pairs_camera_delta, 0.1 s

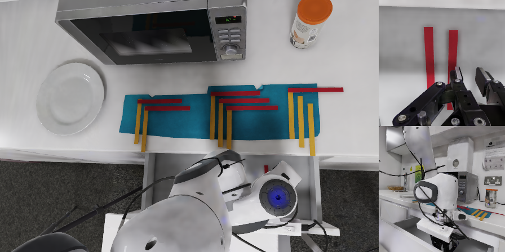R 230 206 817, 19 21 96, -98 2 19, 26. Camera 714, -20 -21 -96

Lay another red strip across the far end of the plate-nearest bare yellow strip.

position x=+22 y=-3 z=+13 rotation rx=-0.6 ry=+0.3 rz=-0.3 grip=+1
